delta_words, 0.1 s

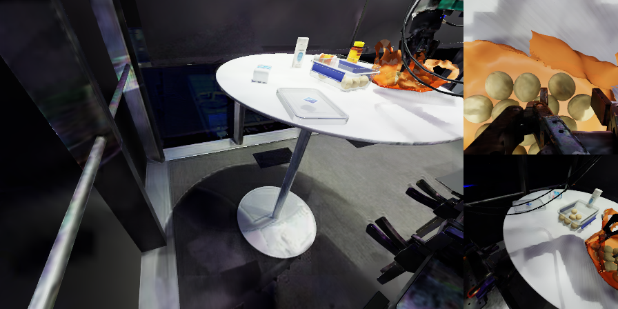R 647 159 703, 1 94 -33, -98 -5 -17, 50. Camera 226, 3 64 77, 100 -4 0

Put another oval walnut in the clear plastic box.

R right 1 down 16 near 10 tipnear 1 ccw 2 tipleft 1
